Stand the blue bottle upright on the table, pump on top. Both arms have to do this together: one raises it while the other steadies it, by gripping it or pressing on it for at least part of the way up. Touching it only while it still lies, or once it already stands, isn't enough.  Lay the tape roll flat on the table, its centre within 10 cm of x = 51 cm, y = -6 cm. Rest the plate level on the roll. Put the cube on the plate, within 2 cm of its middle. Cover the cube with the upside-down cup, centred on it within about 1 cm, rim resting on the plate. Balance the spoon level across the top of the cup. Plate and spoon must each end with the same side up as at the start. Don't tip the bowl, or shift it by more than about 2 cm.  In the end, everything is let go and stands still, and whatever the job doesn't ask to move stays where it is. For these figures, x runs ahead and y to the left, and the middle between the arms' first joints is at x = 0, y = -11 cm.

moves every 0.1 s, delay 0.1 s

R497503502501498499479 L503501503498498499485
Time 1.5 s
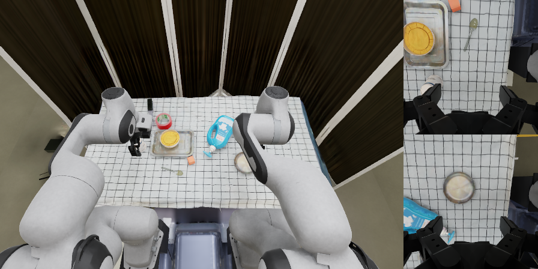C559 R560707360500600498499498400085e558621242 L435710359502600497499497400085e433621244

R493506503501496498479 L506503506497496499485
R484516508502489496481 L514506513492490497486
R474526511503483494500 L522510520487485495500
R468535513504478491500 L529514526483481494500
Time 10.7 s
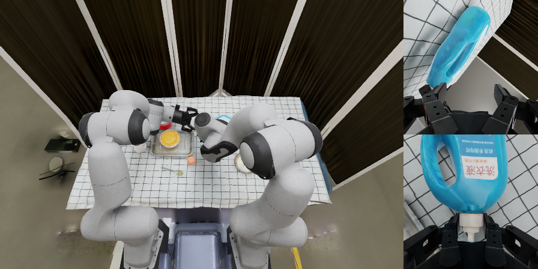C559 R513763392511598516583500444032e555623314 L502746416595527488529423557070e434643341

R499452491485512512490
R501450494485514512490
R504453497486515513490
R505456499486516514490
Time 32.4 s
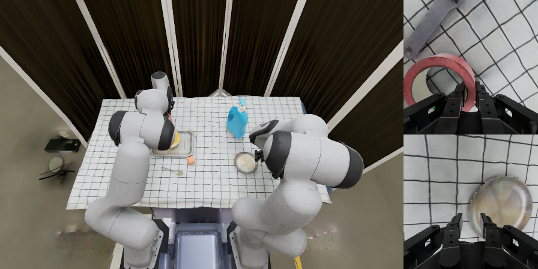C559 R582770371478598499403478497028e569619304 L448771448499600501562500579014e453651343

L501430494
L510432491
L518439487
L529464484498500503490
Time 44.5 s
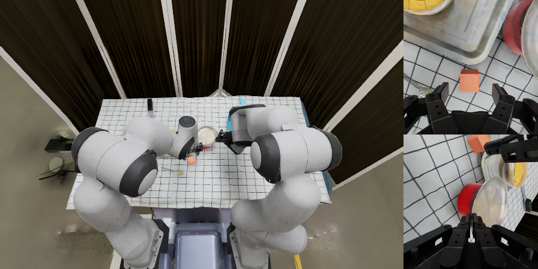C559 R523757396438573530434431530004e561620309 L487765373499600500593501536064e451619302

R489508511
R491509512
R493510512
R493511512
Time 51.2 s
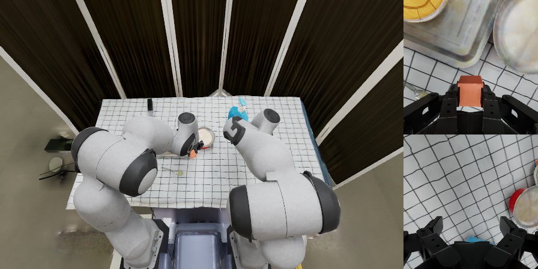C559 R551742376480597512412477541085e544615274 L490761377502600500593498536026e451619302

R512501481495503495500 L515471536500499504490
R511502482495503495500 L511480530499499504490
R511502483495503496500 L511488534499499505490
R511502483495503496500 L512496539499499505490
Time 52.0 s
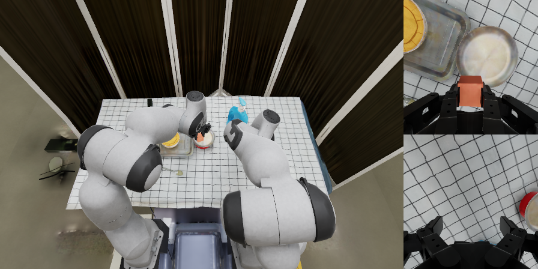C559 R554742372485599508412483544085e541616271 L499748395503600502593497536026e454621306

L513519533498499503490
R499500502 L511523527498499503490
R499501502 L508525519498499502490
R499501502 L505524512497499502490
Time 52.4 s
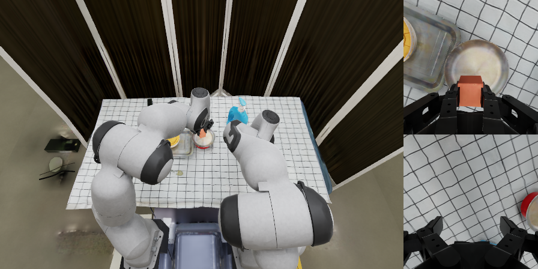C559 R555741371486599508412484544085e540616269 L502752403501600502593498537026e459625311

R499501502 L503522508
R499501502 L502518507
R499501502 L501516507
R499501502e498500504 L501515507
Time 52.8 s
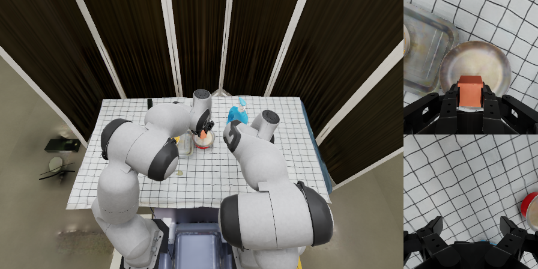C559 R555741371486599508412484544085e540616269 L503757404500600500593500537026e462628315

R499501502e497500504 L502514507
R499501502 L502514507
R498500503 L502514507
R497499503 L502512507
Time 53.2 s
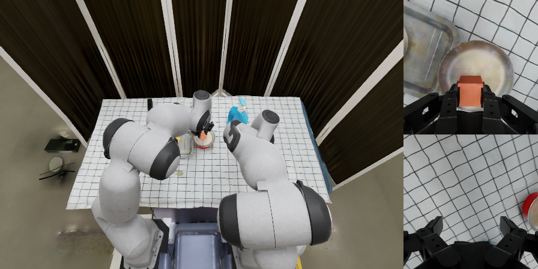C559 R555742371487599507412485545085e539616270 L503759404500600500593501537026e463629316

R497500503 L502510507
R497500502 L502509507
R499501501 L502507507
L502507507
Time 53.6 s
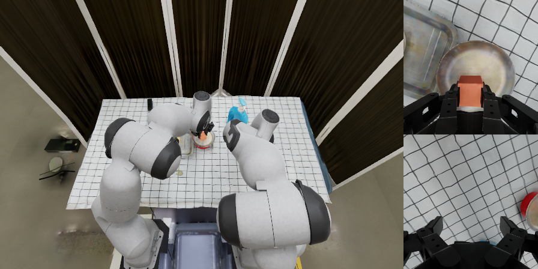C559 R554741371486599508412484544085e539616270 L503760404500600500593501537026e464630317

L501505505
L501503503
hold
hold
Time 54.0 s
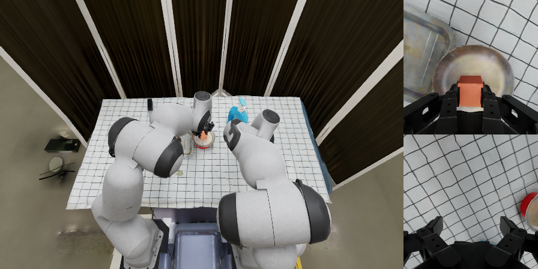C559 R554742371485599508412484544085e539616270 L503762406499600500593501537026e465631318

L500498499
L499498498
L499498498
L499498498
L499498498
L499498498
L499498498
L499498498
L501500498
L503502499
L503504499
L503506499
L502506500
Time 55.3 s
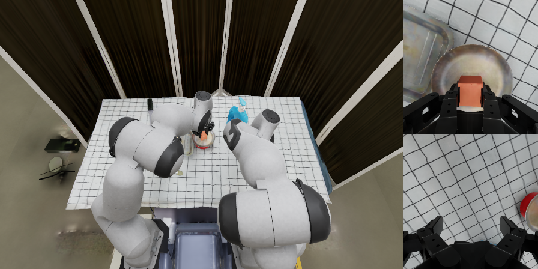C559 R554742371485599508412484544085e539616270 L504762406499600500593501537026e465632318

L501506500
L501506501501500500532
L501506501501500500532
L500506501501500500532
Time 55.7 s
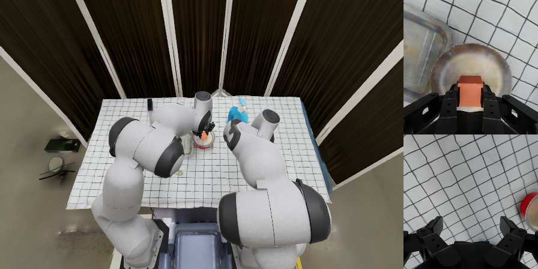C559 R554742371485599508412484544085e539616270 L504762406500600500593500537030e465632318

L500506500500500500524
L500506500500500500512
L500505500
L500503501
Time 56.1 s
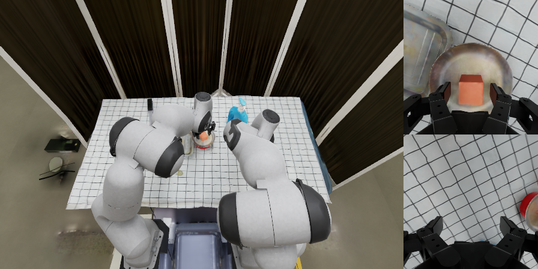C559 R554742371485599508412484544085e539616270 L504763406500600500593500537058e465632318

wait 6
L501496500
L501493500
L501485500
L500478500
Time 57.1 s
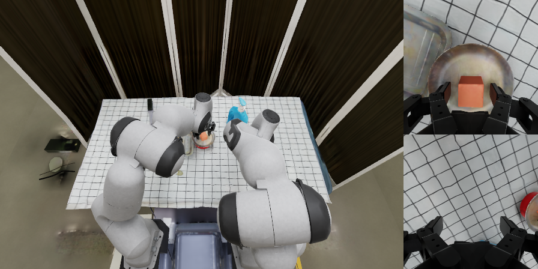C559 R554742371485599508412484544085e539616270 L504764406500600500593500537058e465632319

L496471498
L491466496
L475469494
L460473492499499502500
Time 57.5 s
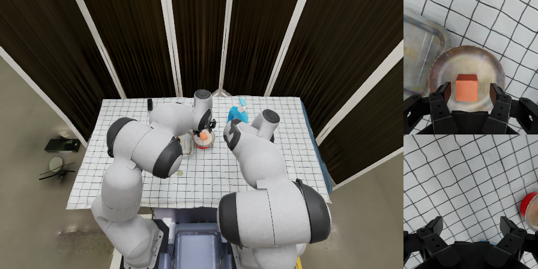C559 R554742371485599508412484544085e539616270 L505758407502600501593498538058e464630317

L456481490499499503500
L449487487498499503524
L447489485498499504524
L444490485499500504524
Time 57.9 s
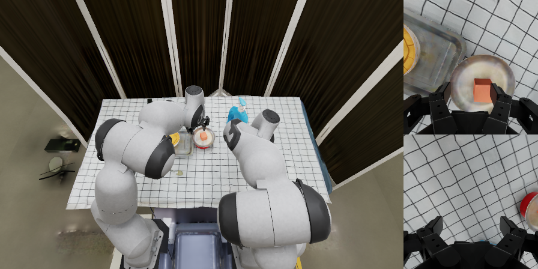C559 R554742371485599508412484544085e539616270 L495754407503600501592497540064e459627314

L454491486499500504512
L453490486
L452490486500500503500
L448490487
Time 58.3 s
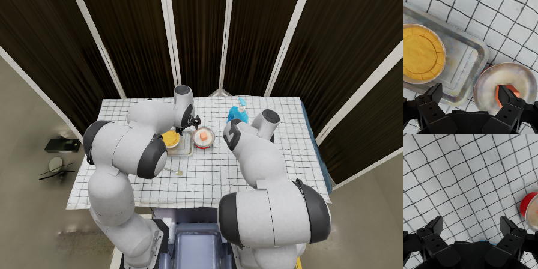C559 R554742371485599508412484544085e539616270 L482753406502600500591499541082e453624312

L455491488
L454490488501500502500
L453491488
L449491487501499502500
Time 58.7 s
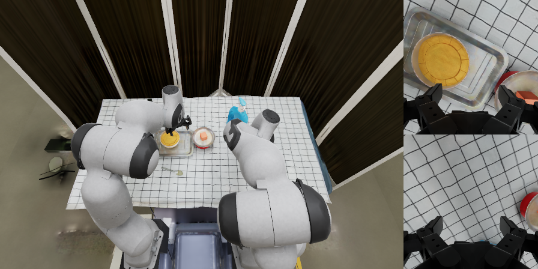C559 R554742371485599508412484544085e539616270 L470751404502600499590499543082e449622310

L456492488
L455491488
L454491488
L450491487501500503500
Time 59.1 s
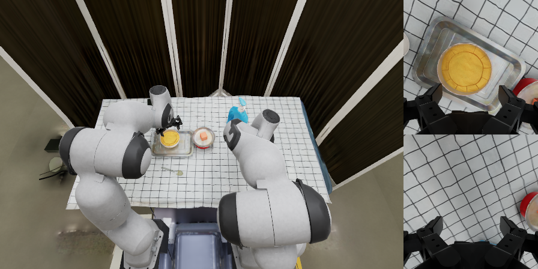C559 R554742371485599508412483544085e539616270 L457750403502600499589499545082e444620308

L458492488
L457492487
L456492487500500502500
L451492487
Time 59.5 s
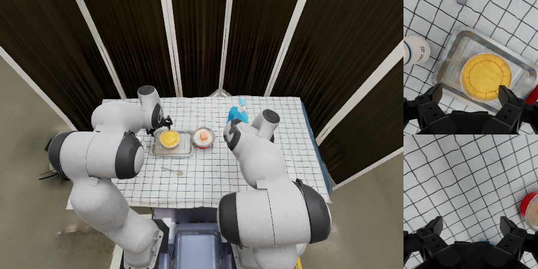C559 R554742371485599508412483544085e539616270 L445749402501600500589499546082e440619305

L458493488
L457492488500500502500
L457492487
L453492486500499502500
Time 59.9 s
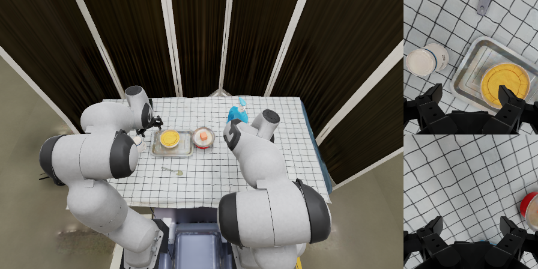C559 R554742371485599508412484544085e539616270 L433748401502600500588498547082e436618304

L460493486
L460496486
L463499486
L465501487499500502500
